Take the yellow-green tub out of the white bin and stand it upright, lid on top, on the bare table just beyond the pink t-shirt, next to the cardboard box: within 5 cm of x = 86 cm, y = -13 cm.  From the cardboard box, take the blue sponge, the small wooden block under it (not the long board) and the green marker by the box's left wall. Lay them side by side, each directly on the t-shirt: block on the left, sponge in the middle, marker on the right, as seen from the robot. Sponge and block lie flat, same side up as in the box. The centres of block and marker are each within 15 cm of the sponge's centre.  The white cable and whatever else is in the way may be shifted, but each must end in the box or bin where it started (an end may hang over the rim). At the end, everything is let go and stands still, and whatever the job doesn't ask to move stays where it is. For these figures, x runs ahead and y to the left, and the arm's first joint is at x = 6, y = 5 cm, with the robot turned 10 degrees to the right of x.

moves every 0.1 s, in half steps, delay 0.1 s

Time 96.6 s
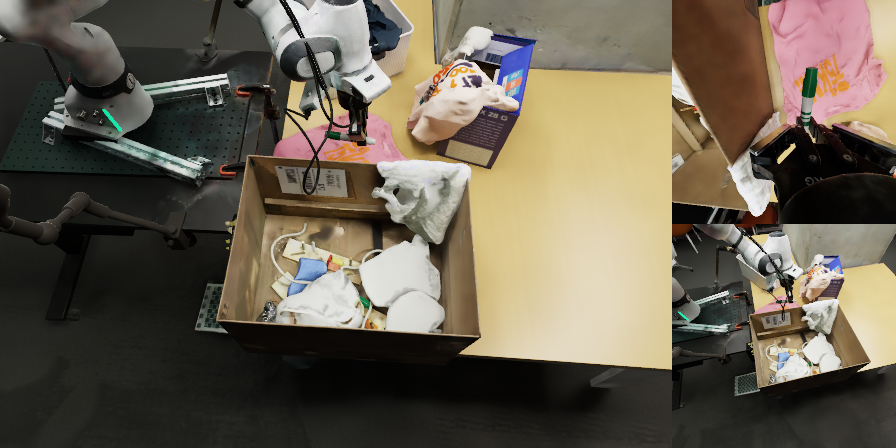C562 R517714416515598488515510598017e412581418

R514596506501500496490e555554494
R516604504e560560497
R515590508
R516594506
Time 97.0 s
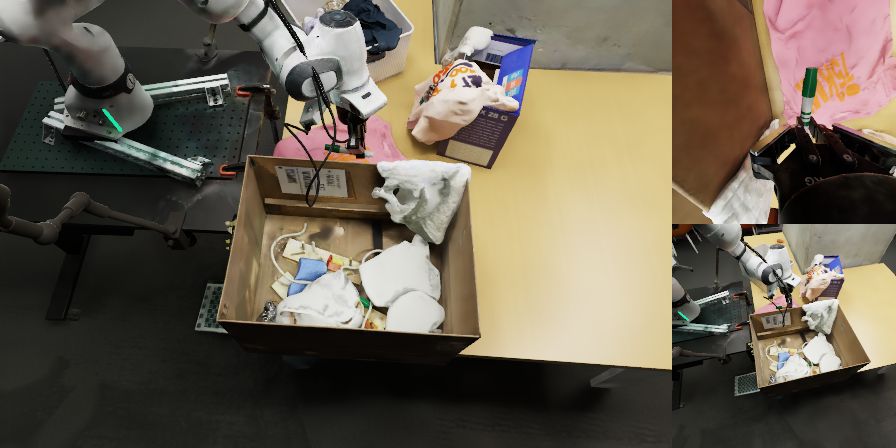C562 R516726415515598486516511598017e419587417

R515598500503500495490
R513604496503500495490
R512594498503500495490
R513588502505498494490
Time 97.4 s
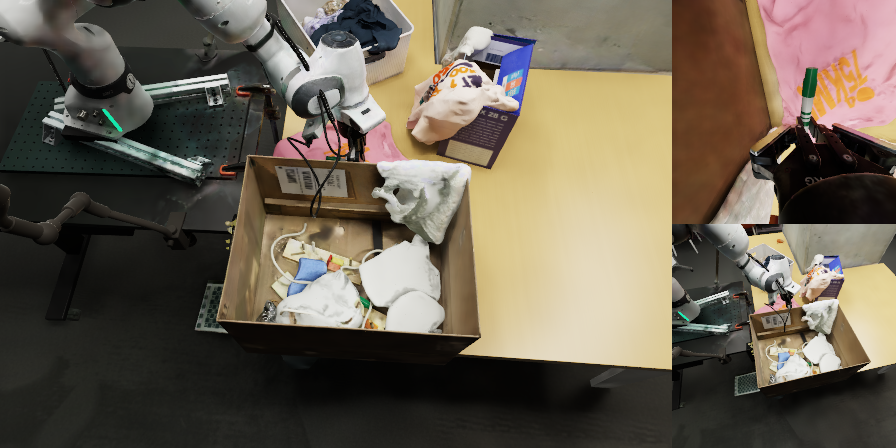C562 R517737414515598485517512598017e425594417

R514578504505498494490
R511570503505498494490
R509562503505498496490
R510554505505498496490
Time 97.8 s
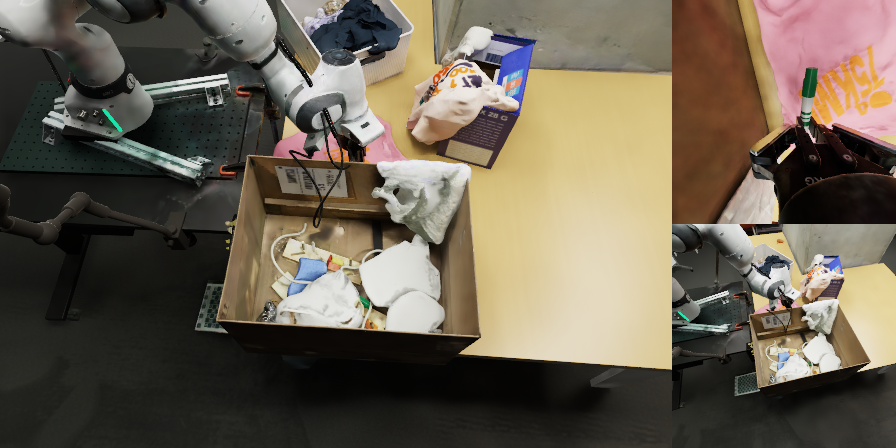C562 R517746413516598485517512598017e429600417

R511548507505498496490
R509542508505496494490
R507540508505496494490
R505540509505498494490
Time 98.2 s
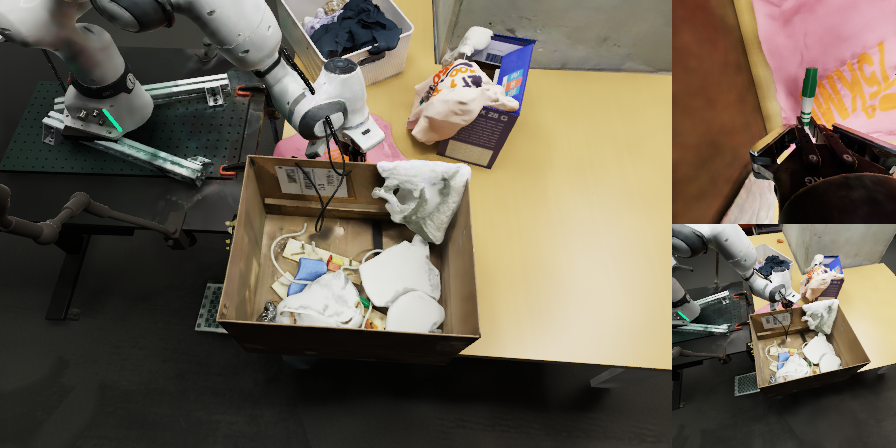C562 R518751413516598485517512598017e431604416

R504540507505498496490
R505536509505498496490
R505530509505498496490
R503524510505498496490
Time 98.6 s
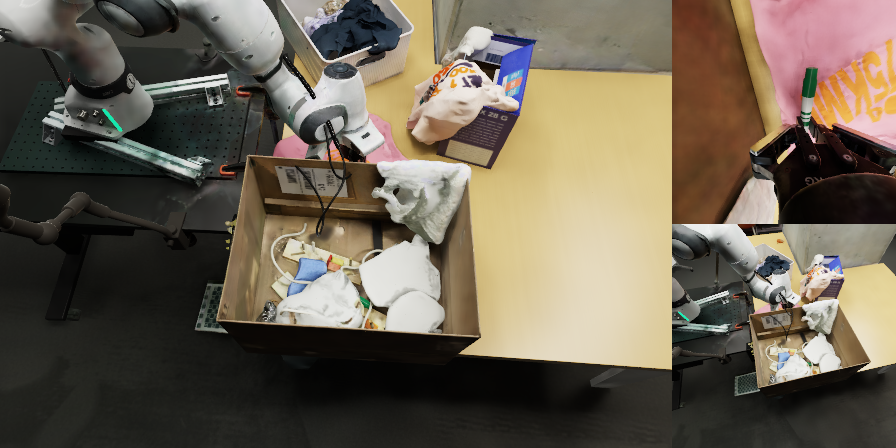C562 R518753412516598485517512598017e432606416

R503520510505496496490
R503520510505496496490
R500518508505498496490
R500514506
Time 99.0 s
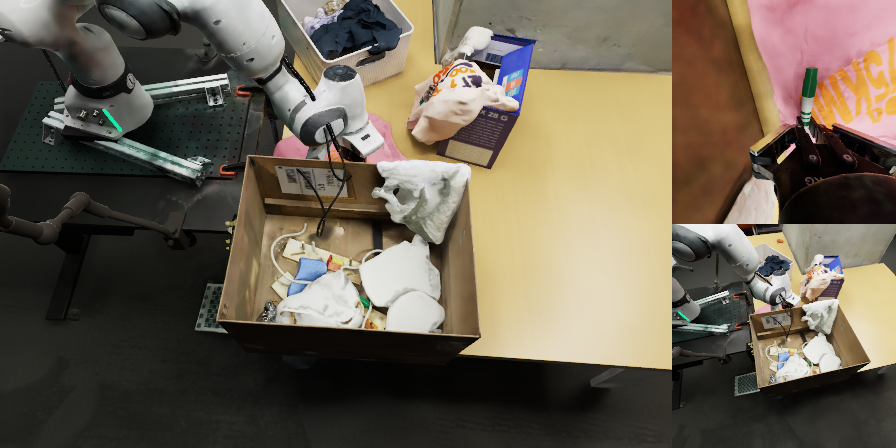C562 R518755413517598486516511598017e432607416

R501508502
hold
R502496499
R500494500
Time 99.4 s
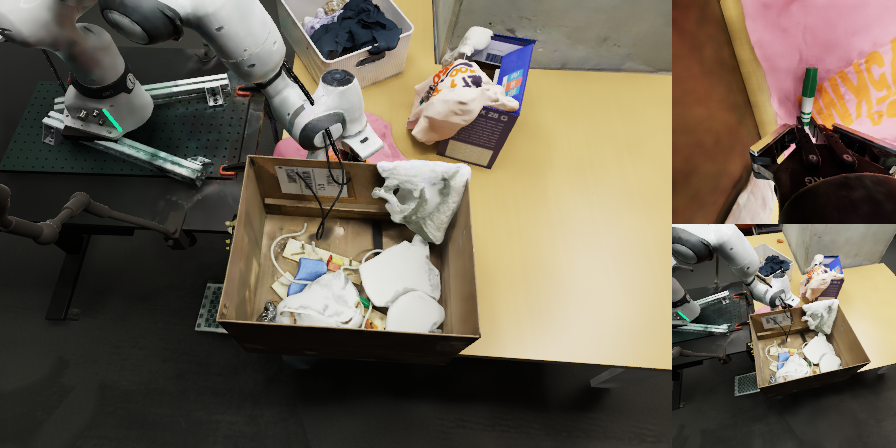C562 R518757414518598488516509598017e433609416

R498496501
R498496501
R498496501
R498496501
R498496501
R498496501
R498496501
R498494501500500500540
R498492501500500500540
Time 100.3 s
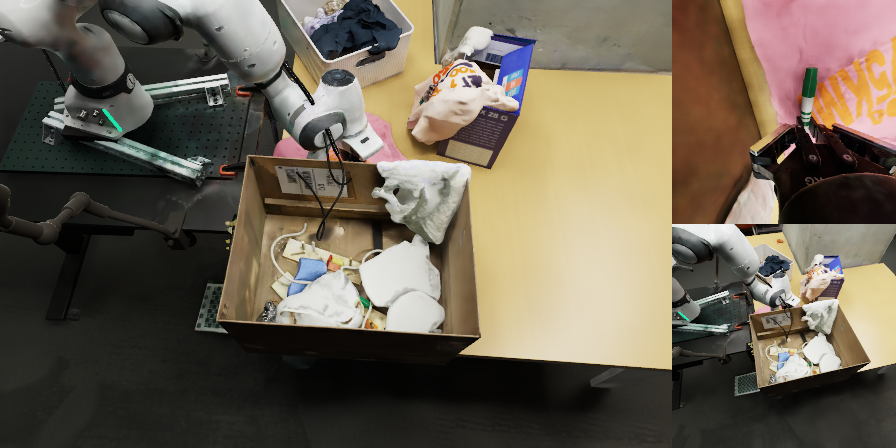C562 R519757413518598488516509598017e433608416

R498450507500500500540
R495410512500500500540
R490368516499498502540
R479342513497494505540
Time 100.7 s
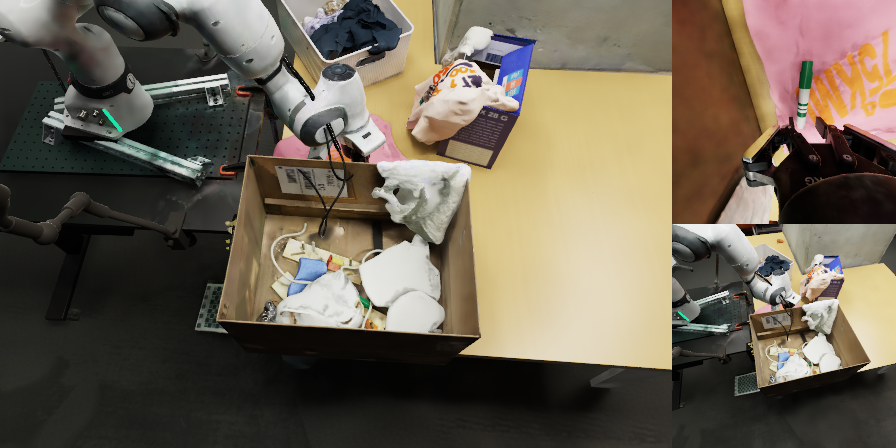C562 R521751415520597488516509598048e431605415

R468330505498484509536
R460328498499476511527
R453334489502468512518
R451338483502464512509
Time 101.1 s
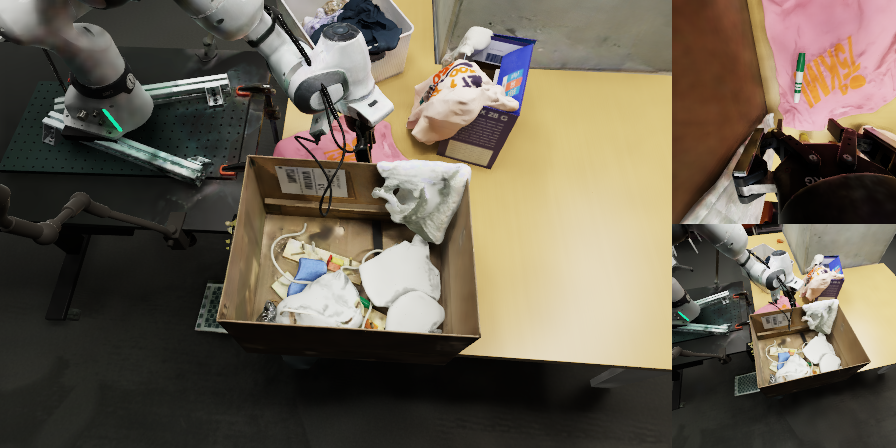C562 R523726415521597489511509599084e420590415

R450344479502458512500
R451346477502454512500
R445358464502450512500
R441368451502446514500
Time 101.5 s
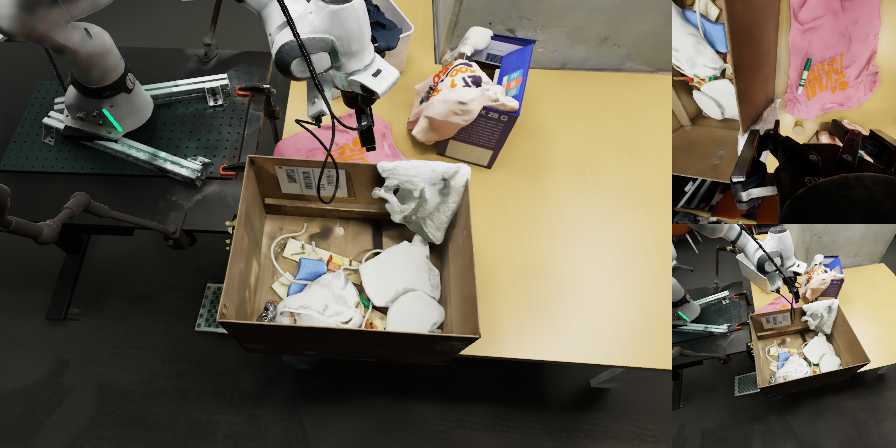C562 R520701411521598494492508599089e406578415

R436400440502446512500
R438426433503448511500
R445452443505454509500
R447472443507456508500
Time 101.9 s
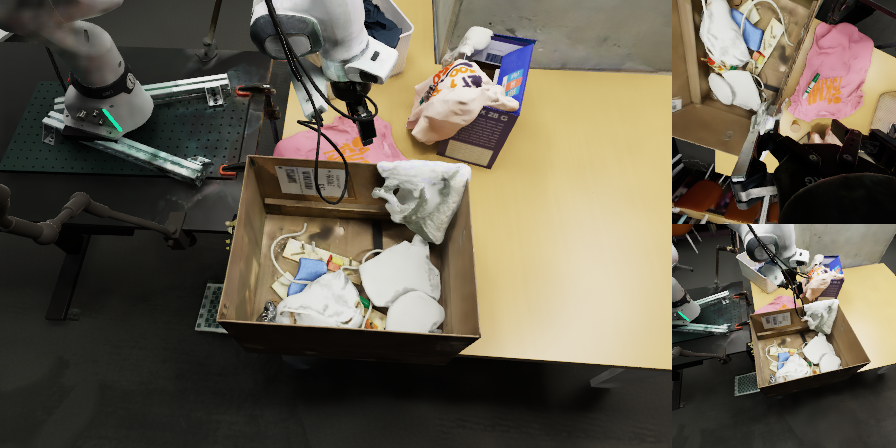C562 R513685400518598497468508594089e395572415

R451482440507456508500
R454484439507458508500
R458486435509458508500
R462490434510456505500
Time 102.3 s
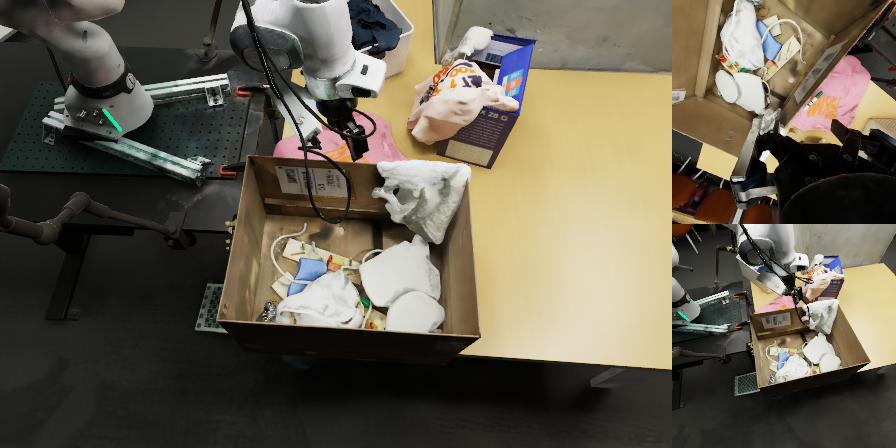C562 R505683388514599500450507586089e390571413

R466494435512456505500
R468498434514456504500
R469498432516456504500e488526452
R472498433516458504500e489528451
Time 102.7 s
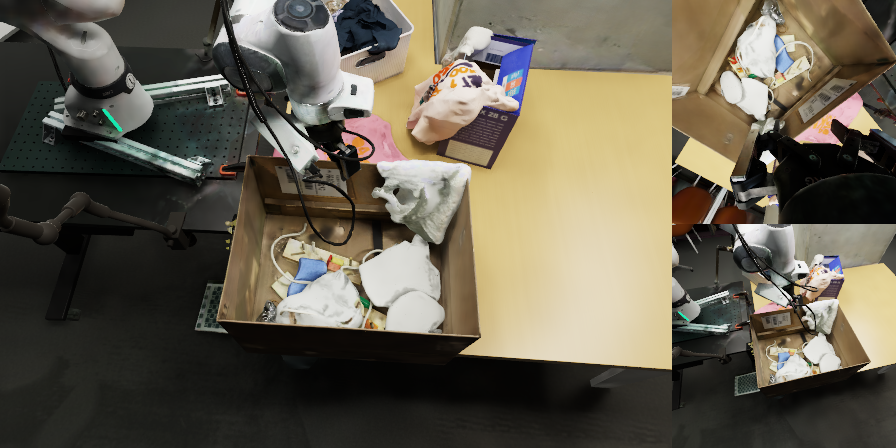C562 R498682376510600502435505575089e386572409

R472510433515456502500
R472522433513456502500
R474530433513456502500
R478550440511460503500
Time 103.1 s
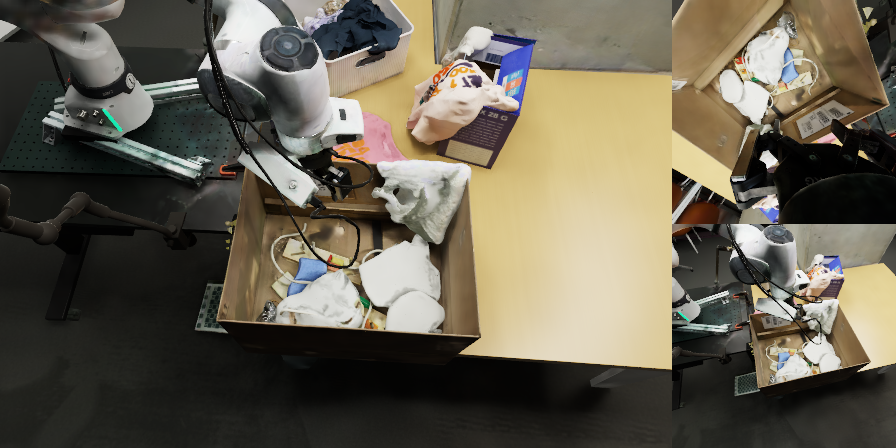C562 R492683364506600506421501562089e384576403

R484568446511462503500
R486582454511464503500
R495568470511472503500
R503574482509476502500
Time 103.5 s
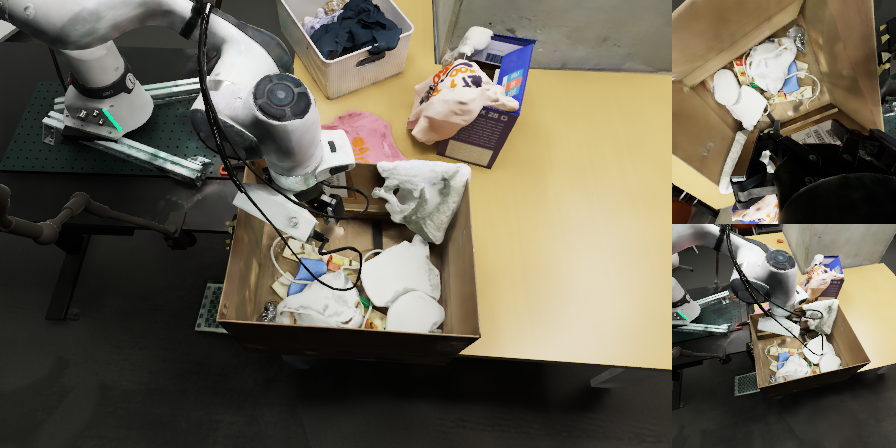C562 R487692356503600509413498549089e384581396

R510580491507480502500
R510592493507480502500
R513578496506482500500
R518584497506484498500
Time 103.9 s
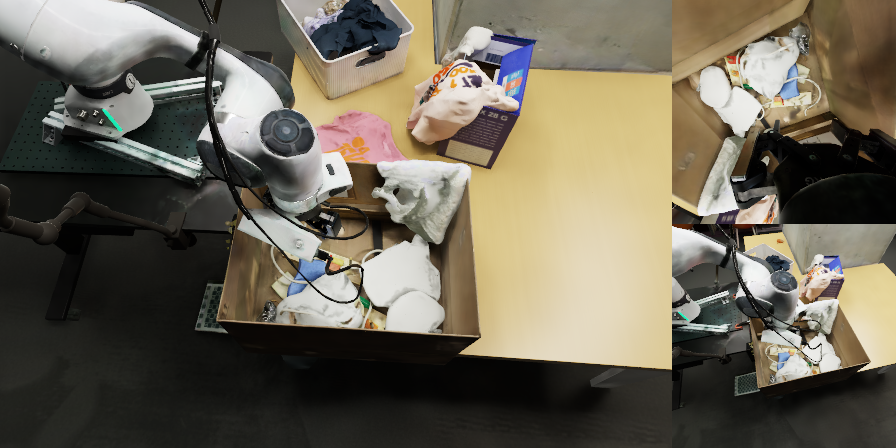C562 R485703354500599511409495542089e385588390

R520590496505486496500
R520596496503486497500
R518584499503488497500
R518576499503488497500
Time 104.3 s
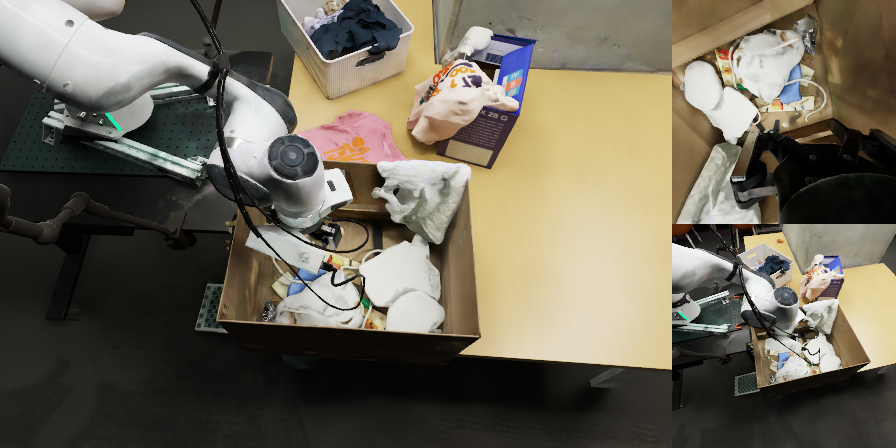C562 R485715353499599512408494538089e388594386

R518566497503490497500
R518558497503490497500
R518552497503490497500
R518546497503490497500
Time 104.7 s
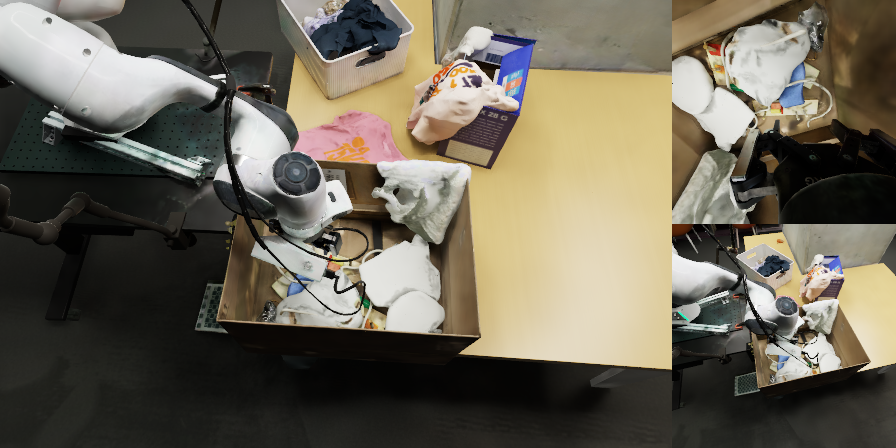C562 R485724354499599513407494536089e390599383

R518540497503490497500
R516536497503492497500
R516534497501492498500
R514532498501492498500
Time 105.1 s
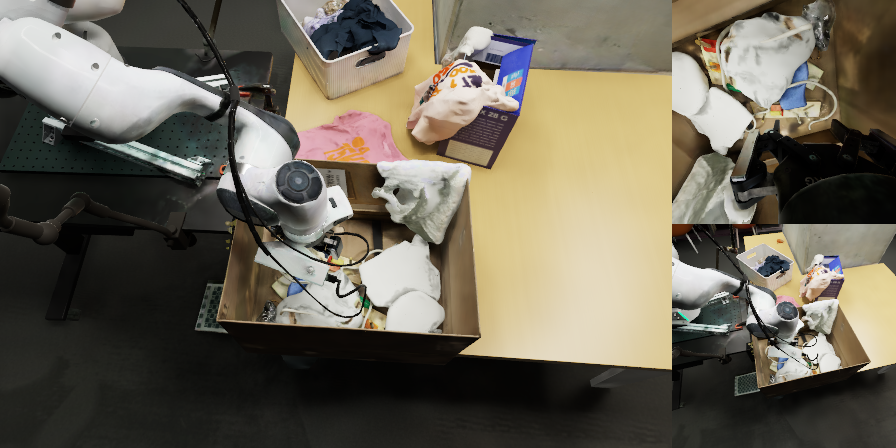C562 R486728354498599513406494535089e391602382

R514532498501492498500
R514528498501492498500
R514522498501492498500
R514518498501494498500
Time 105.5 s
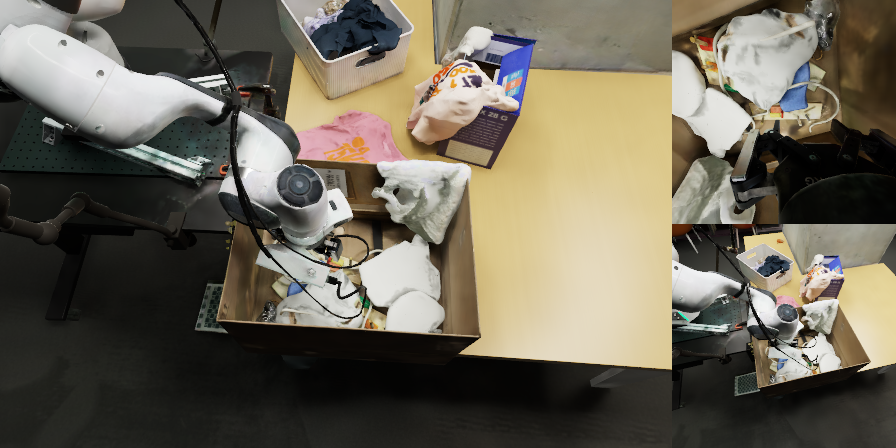C562 R486731354498599513406494534089e392603381

R514514498501494498500
R514514498501494498500
R512512498503494497500
R511508501
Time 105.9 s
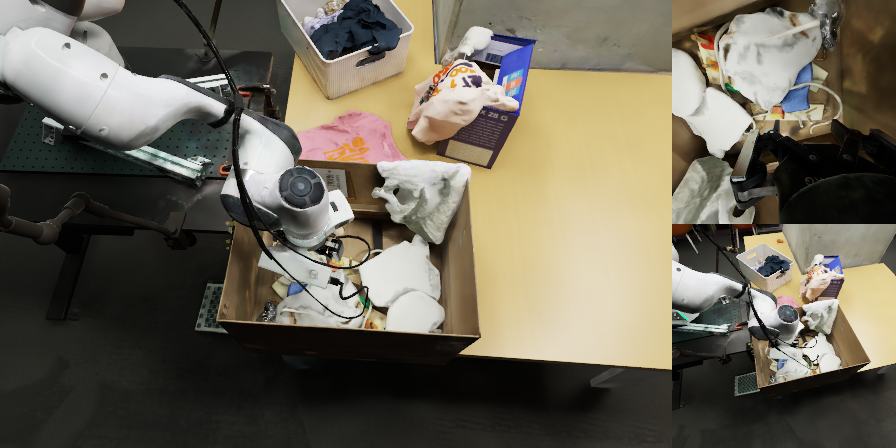C562 R486732353498599513405494532089e392604381

R506504500
hold
hold
R499496504
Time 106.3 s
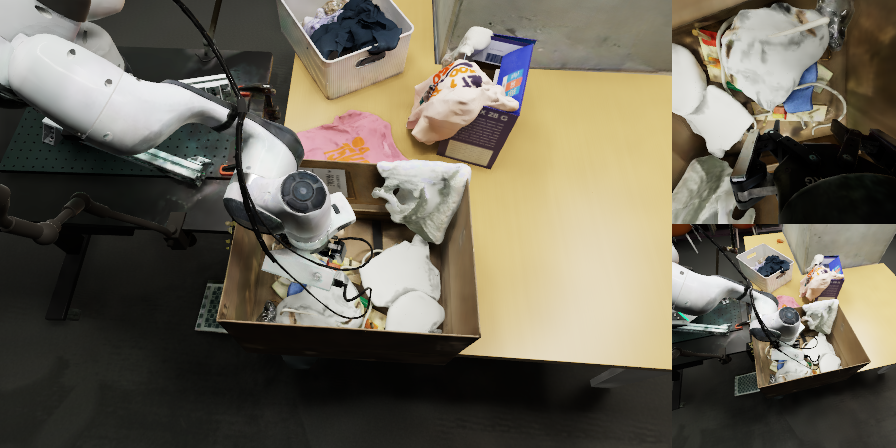C562 R488733353499599514405495530089e393606381

R499496504
R497496503
R497498503
R496498501
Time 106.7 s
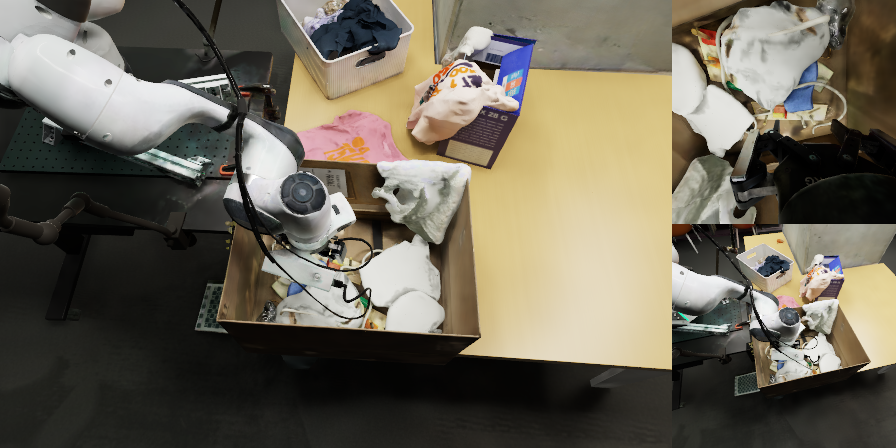C562 R488733353500599514405495531089e393606381

R496498501
R496498501
R496498501
R496528501
R498556501498502501500
R500576500
R502570501
R506566498
R510558491
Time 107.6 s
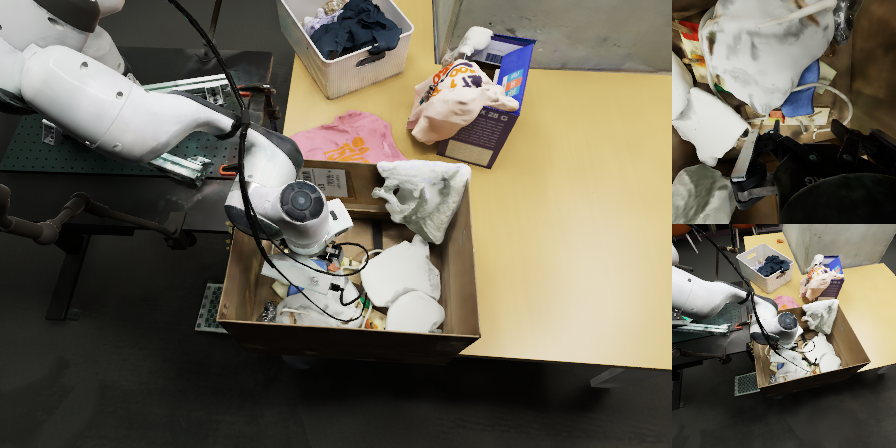C562 R486741354499599515405494531089e395609380

R511552488
R511548488
R511544488
R509538489
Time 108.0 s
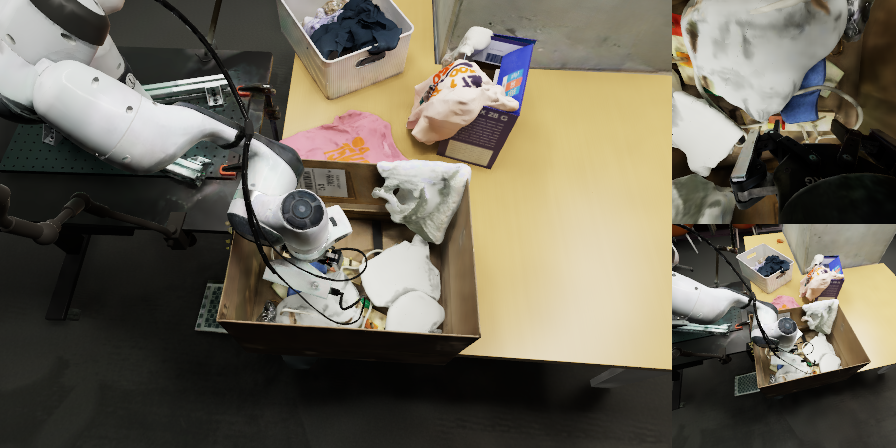C562 R486747354499599515405494531089e396613379

R509534489
R510532491
R510532491
R510532491
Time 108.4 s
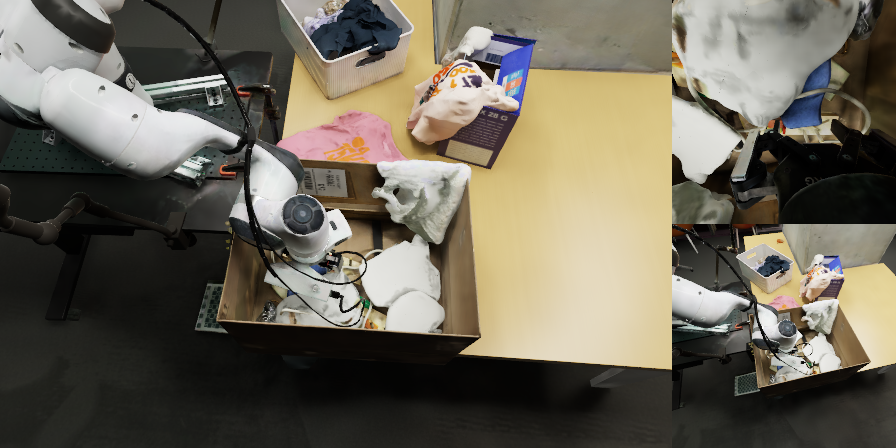C562 R486750354499599515405494531089e397615378

R510526491
R508520491
R508516491
R508514491
